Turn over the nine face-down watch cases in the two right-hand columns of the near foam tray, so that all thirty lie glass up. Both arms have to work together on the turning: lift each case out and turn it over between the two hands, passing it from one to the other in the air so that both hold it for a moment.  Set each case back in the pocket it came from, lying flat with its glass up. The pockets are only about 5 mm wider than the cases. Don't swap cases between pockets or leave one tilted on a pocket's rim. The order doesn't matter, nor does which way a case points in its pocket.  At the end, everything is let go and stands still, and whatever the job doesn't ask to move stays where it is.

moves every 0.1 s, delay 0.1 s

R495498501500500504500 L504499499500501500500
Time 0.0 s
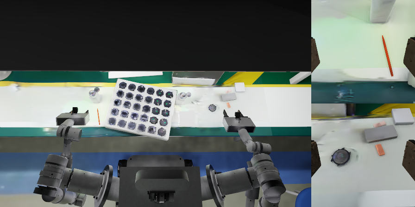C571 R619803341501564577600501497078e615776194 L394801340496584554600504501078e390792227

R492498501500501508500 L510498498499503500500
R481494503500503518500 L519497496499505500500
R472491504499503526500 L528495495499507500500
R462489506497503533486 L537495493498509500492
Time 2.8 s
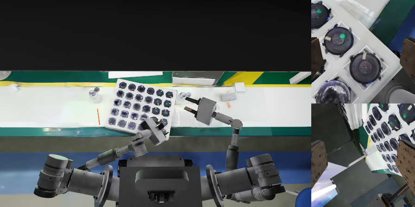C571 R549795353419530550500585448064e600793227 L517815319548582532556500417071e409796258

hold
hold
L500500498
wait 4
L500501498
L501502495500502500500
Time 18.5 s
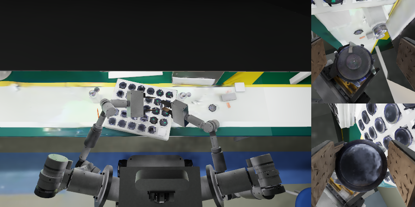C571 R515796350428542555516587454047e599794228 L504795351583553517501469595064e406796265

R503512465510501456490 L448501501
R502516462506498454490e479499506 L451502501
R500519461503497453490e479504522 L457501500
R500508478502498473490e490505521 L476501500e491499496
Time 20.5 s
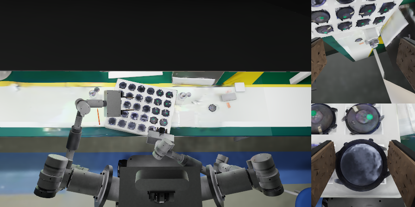C571 R515823318512581557598500479047e587796253 L472796352583553517500469595064e390795259

hold
hold
R501502500
R501504501500499500490
R502507501500497500490
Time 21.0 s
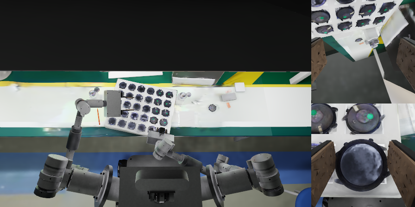C571 R515824318511581557598501480047e588796253 L472796352583553517500469595064e390795259

R503509502500496500490e513502510
R502509501500496499490e513502512
R501509501500496499490
R501507501500497500490
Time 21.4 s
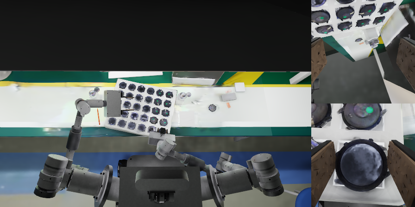C571 R516827318508582557599500485047e592797255 L472796352583553517500469595064e390795259

R501505500500498500490
R500503500500499500514
R500501500500499500511
hold
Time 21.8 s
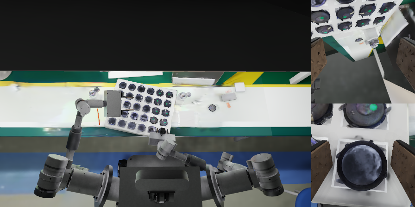C571 R516829319506581558599501488057e594797256 L472796352583553517500469595064e390795259

Re500500505
Re500500505
hold
hold
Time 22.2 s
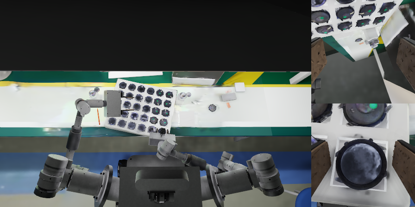C571 R516829318506582558599501489058e595797257 L472796352583553517500469595064e390795259

hold
R499493501
R498486502500499500500
R491478510499491500500
R485473520498484500500
R480479529499478501492
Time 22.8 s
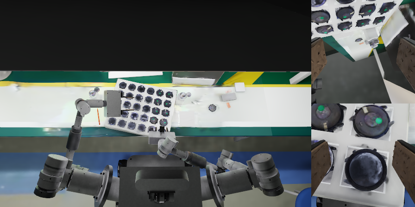C571 R513823321501582557600500498058e594797261 L472796352583553517500469595064e390795259

R477487534500475501492
R479495530501477500500
R481499526501479501500
R489504517501486501500
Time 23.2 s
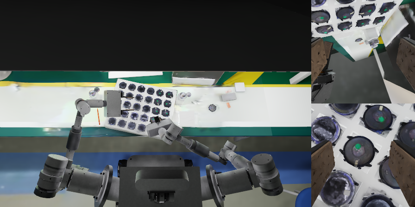C571 R505818332483582554596500530051e597795272 L472796352583553517500469595064e390795259

R496508508501492500500
R499512503500495500500
R499515500500496500500
R500513500500497500500
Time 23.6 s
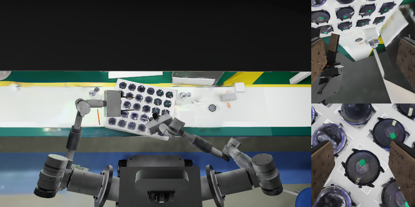C571 R501820338474581552590501544050e602794276 L472796352583553517500469595064e390795259

R500509500500497500500
R500504500
hold
hold
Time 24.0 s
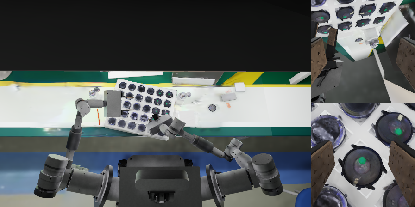C571 R501824338472581551588501548050e605794276 L472796352583553517500469595064e390795259

hold
R501502500
R501504500
R501507500500499500500
R501509500500497500500
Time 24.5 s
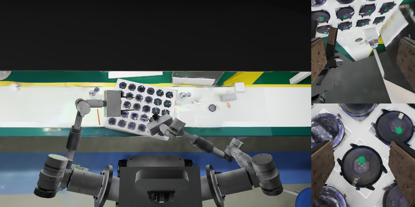C571 R501825338471581551587501548050e605795276 L472796352583553517500469595064e390795259

R501509500
R500510500500498500500
R500508500
R501505500500498500500
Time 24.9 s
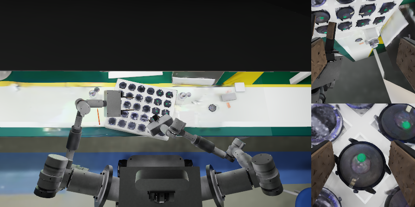C571 R501829338470581550586501551050e608795276 L472796352583553517500469595064e390795259

R500503500
R500502500
hold
hold
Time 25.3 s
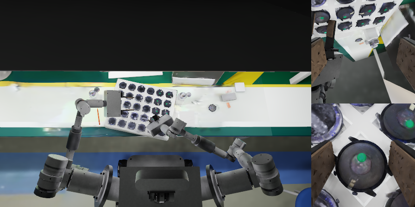C571 R501830338468581549585501553050e609795276 L472796352583553517500469595064e390795259

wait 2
R500501500500500500485
R500501500500500500485
R500499500500500500488
R499498501500500500488
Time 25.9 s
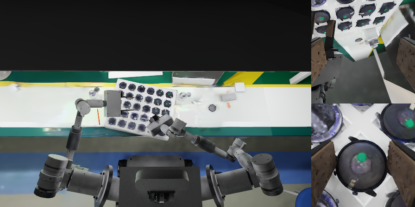C571 R501830338468581549585501553047e609795276 L472796352583553517500469595064e390795259

R499493501499501500488
R500487500499501501490
R500480502499505507490
R501476505498509512490
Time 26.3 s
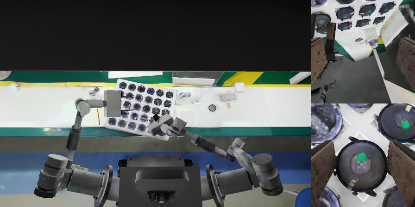C571 R502829337469582549585501553047e608794276 L472796352583553517500469595064e390795259

R502472507496513518490
R503469509494516523490
R505469511491519527490 L503500500
R505468512488520531490e498505453 L506500500
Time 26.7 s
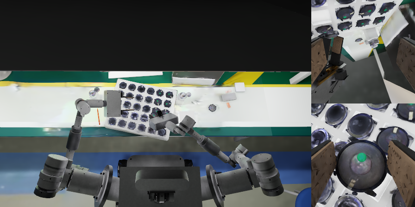C571 R502814341455573551589533531047e610796266 L472796352583553517500469595064e390795259

R505470513485520534490e494503450 L513500500
R504473512483520536490 L519500500
R504477512481518536490 L524499500
R503480512479516536490 L527499500
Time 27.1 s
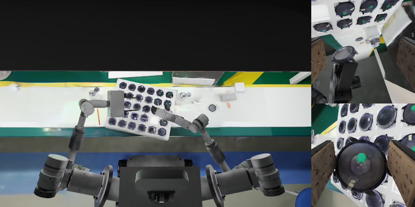C571 R504801347437557553564577494047e609797248 L478796351583554517500469595064e393796260

R501485510479512533490 L528499500
R501490509480510529490 L528500500
R501496508483507524490e484496482 L525500500
R500500505486505520490e486497486 L521499500
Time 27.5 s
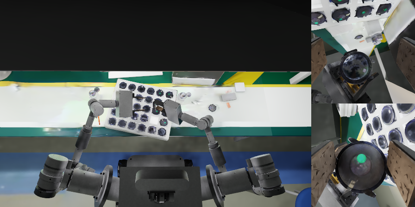C571 R505795351423539550519590460048e604796237 L489796351583554517500469595064e399796262

R500501502490504514490 L515499500
R500500501494502508490 L510500500
R500500501497500503490 L504500500
hold
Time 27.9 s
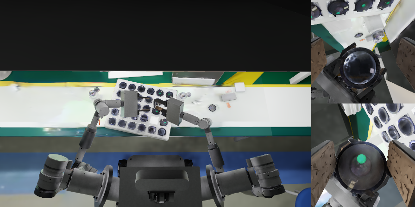C571 R505795352419531549501585448048e601795234 L495796351583554517501469595064e402796263

hold
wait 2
L504500499
L508500498
L513499499
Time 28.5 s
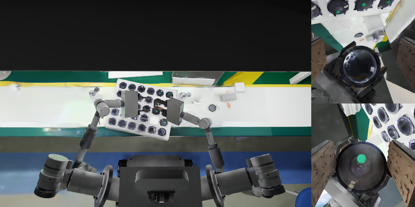C571 R505796352419531549501585447048e601795234 L496796351583554517500469595064e403796263

L516499499
L514499499
L511499499
L505499500500499500471e495499505
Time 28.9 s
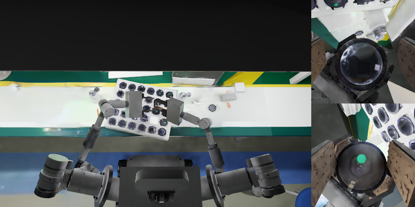C571 R505796353419531549501585447048e601795234 L502796351583554517501469595064e405796264

L501500500500499500471e491499505
L500501500500500501488
L500500500500500501488
L500500500500500500488
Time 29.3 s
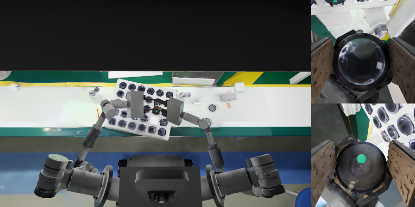C571 R505796352419531549501585447048e601795234 L504796350583554517500470595047e404796265

hold
hold
R500500500500500500517
R500500500500500500517
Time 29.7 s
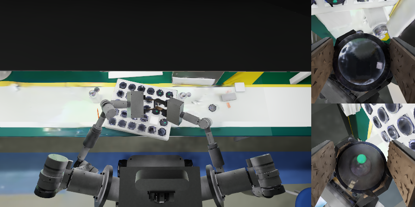C571 R505796352419531549501585447048e601795234 L504796350583554517500470595047e404796265

R500500500500500500506
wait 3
R502500499
R503500500
R514501500 L500500500504503502490
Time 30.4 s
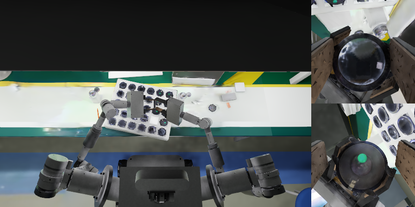C571 R505795352418531549500585447064e602795234 L504796351583554517500470595047e404796265

R524500500 L500499500508505503490
R536501500 L499500500513508505490
R544501500 L499501499517511507490
R550502501 L499503498521515510490
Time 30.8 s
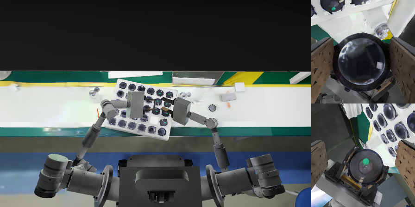C571 R517795353418530549500585447064e608795232 L503796350581556518511456589047e400795267

R553501501 L499504497525518512490
R551501501e521495491 L499506496529521513490
R547501500e517495491 L499508494531523515490
R537501501 L499510493532526516490
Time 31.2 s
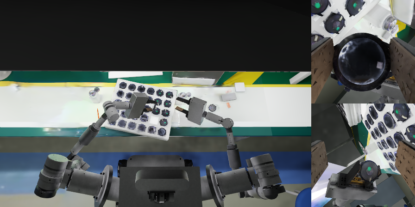C571 R538795353418531549500585447064e619794229 L503798348575563519544430557047e392792274

R527501501 L500511492533529517490
R515500500 L500514491532530518490e483487521
R505501500 L502514489531531519490e487487522
L501515489530531518490
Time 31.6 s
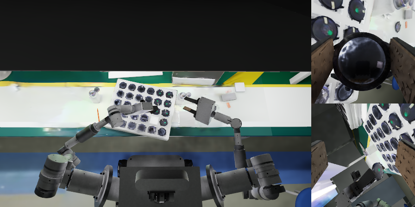C571 R548795353418531549500585447064e623793228 L503804345566572522574433493047e383787283

L502515488528531517490
L501516489525529517490
L501516490522527516490
L501515491518524514490
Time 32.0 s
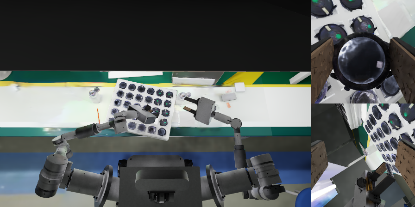C571 R548795353418531549500585447064e623793228 L504810340558578524573463442047e378780293

L501514491516522512490e501490515
L501512494512517509490e502494509
L501511495509512507490
L500513497505506504490
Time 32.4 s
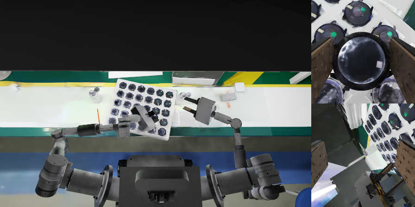C571 R548795353418530549500585447064e623793228 L505815336552582525552493415047e378775301

L500515499502501502490
L500516500501498501490
L500515500500497500490
L500511500500497500490
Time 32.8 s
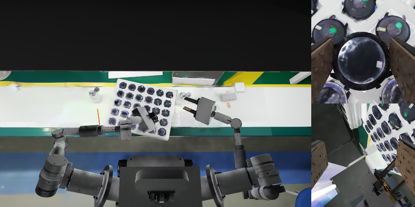C571 R548795353418531549500585447064e623793228 L504822336549582529549500413047e378775300

L500507500
L500503499
hold
hold
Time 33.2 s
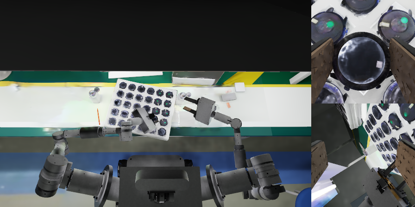C571 R548795353418531549500585447064e623793228 L504824336549582530551501414047e378777299

hold
L500502500
L500503500500499500490
L500505499
L500507499500498500490
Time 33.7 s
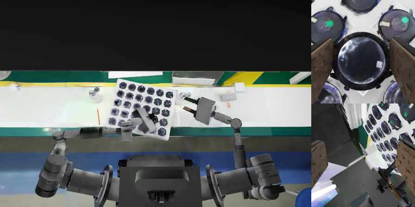C571 R548795353418531549500585447064e623793228 L504825336549582530552501415047e379777298

L499507499
L500507499500498500490
L500505500
L500504500
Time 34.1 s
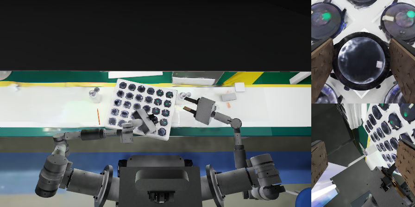C571 R548795353418531549500585447064e623793228 L504828336548582531554501416047e379778296

L500502500500499500514
L500500500500499500510
hold
hold
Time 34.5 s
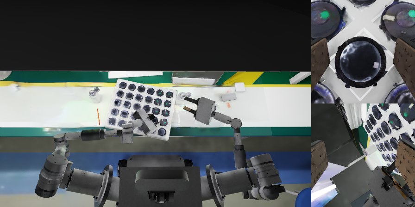C571 R548795353418531549500585447064e623793228 L505829336548582532555500417058e379779296

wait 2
L501494500
L501487499
L509479498500502500500
L516474497500504500500
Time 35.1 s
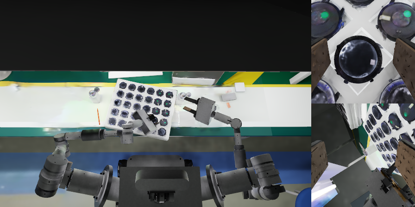C571 R548795353418531549500585447064e623793228 L505826335547583531555501416057e381779297

L524479496500505500492
L528487495500505500492
L526494495500504499500e522502505
L523498495500504499500e519503502
